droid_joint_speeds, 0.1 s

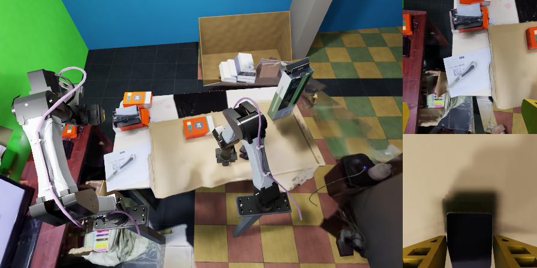R joints 21 131 48 -5 1 24, 270 -177 39, 4 -1 -100, -5 -100 1, 35. L joints 13 76 98 -84 5 11, 269 330 511, 48 3 -88, 2 -100 -2, 93. Camera -195 -36 1136, 50 -3 -86, -9 -100 -2

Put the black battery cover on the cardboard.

[0.00, -0.03, -0.01, -0.02, 0.00, 0.01, 0.67, 0.00, 0.00, 0.00, 0.00, 0.00, 0.00, 0.00]
